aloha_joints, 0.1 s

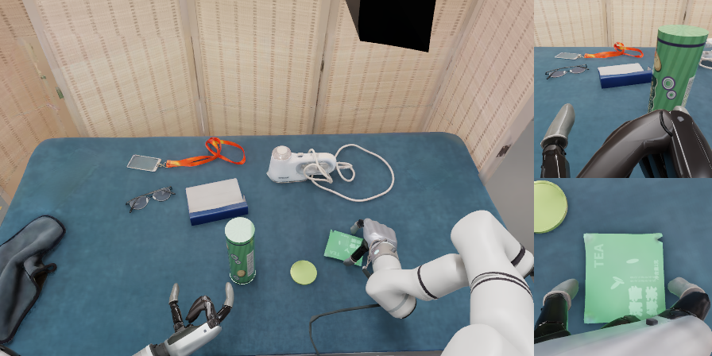R joints 55 -93 3 -82 -6 66 -14, 454 -237 19, 12 41 -90, 93 -35 -3, 92, tips 13 73 141, 7 153 156, -7 76 90, -25 81 80, -43 81 72. L joints -22 -101 10 -67 124 85 120, 294 131 148, 98 -1 -18, -1 -100 0, 93, tips 17 69 142, 28 150 151, 30 76 89, 42 82 72, 60 82 66. Camera -81 24 937, 65 -4 -76, -4 -100 2
[-0.386, -1.765, 0.178, -1.168, 2.160, 1.488, 2.095, 0.95, 0.017, 0.069, 0.142, 0.028, 0.150, 0.151, 0.030, 0.076, 0.089, 0.042, 0.082, 0.072, 0.060, 0.082, 0.066, 0.959, -1.615, 0.052, -1.433, -0.109, 1.146, -0.253, 0.91, 0.013, 0.073, 0.141, 0.007, 0.153, 0.156, -0.007, 0.076, 0.090, -0.025, 0.081, 0.080, -0.043, 0.081, 0.072]

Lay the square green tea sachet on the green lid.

[-0.386, -1.765, 0.178, -1.168, 2.160, 1.488, 2.095, 1.00, 0.017, 0.069, 0.142, 0.029, 0.150, 0.151, 0.030, 0.076, 0.089, 0.042, 0.082, 0.072, 0.060, 0.082, 0.066, 0.954, -1.635, 0.048, -1.402, -0.117, 1.134, -0.247, 0.97, 0.013, 0.074, 0.140, 0.007, 0.152, 0.156, -0.007, 0.076, 0.089, -0.025, 0.081, 0.080, -0.043, 0.081, 0.072]
